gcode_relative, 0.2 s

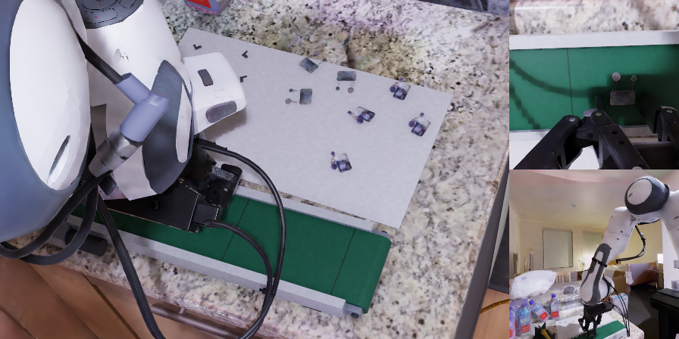R 458 41 48, 1 0 -100, 30 96 0, 39. Camera 9 -204 863, 51 19 -84, 10 -98 -16

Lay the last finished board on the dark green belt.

G91 G1 X11.3 Y-21.4 Z6.3 A0.2 B0.0 C-6.0 S38.5
